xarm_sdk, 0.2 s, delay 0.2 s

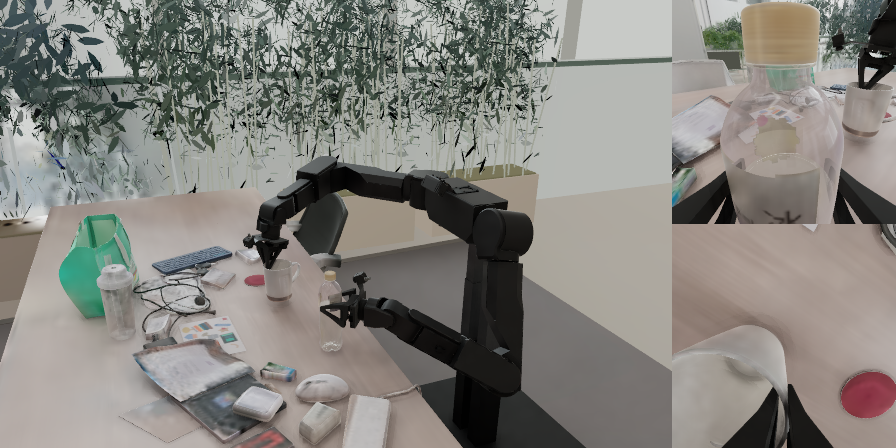R 636 -253 123, 15 9 -99, 50 -87 0, 6. L 556 67 131, 77 -64 0, -64 -77 0, 61. Base. Camera 1060 1420 887, -34 -88 -34, -93 36 0
right.set_servo_cartesian([635.9, -253.2, 123.3, -179.8, -9.8, 29.9])
right.set_gripper_position(50)
left.set_servo_cartesian([555.9, 66.6, 130.9, -58.0, -89.7, -161.8])
left.set_gripper_position(515)
base.move(0.0, 0.0, 0.0)

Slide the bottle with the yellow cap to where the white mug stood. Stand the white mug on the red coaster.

right.set_servo_cartesian([638.7, -316.7, 125.1, -179.3, -10.2, 26.9])
right.set_gripper_position(0)
left.set_servo_cartesian([555.9, 66.4, 130.9, -56.7, -89.6, -163.1])
left.set_gripper_position(424)
